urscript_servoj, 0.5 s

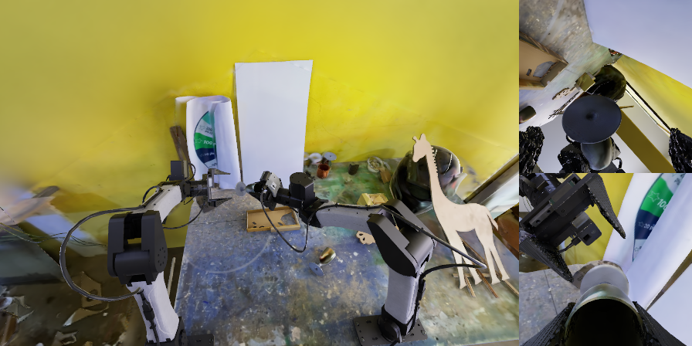R joints 33 112 67 34 -26 -15, 427 56 204, 51 84 -18, 86 -48 18, 41. L joints 0 115 85 -19 63 -86, 469 158 183, 28 -89 -35, 73 -4 69, 93. Camera -59 71 810, 68 -5 -73, -9 -100 -2
servoj([0.5827, 1.9499, 1.1693, 0.5869, -0.4480, -0.2648]) # right
rq_move(145) # right
servoj([0.0014, 2.0123, 1.4749, -0.3356, 1.0944, -1.5021]) # left
rq_move(2) # left

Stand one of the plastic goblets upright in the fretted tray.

servoj([0.5768, 1.9089, 1.3986, -0.1531, -0.3552, -0.3987]) # right
rq_move(161) # right
servoj([0.0023, 1.9628, 1.4765, -0.3754, 1.1266, -1.4872]) # left
rq_move(0) # left
